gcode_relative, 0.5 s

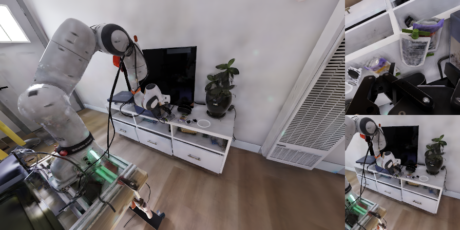R 622 -90 604, 49 3 -87, 32 93 21, 87. Camera -98 -589 1121, 72 44 -54, 48 -87 -7

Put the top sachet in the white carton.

G91 G1 X10.6 Y-3.6 Z-17.3 A0.6 B-1.4 C-0.5 S86.9
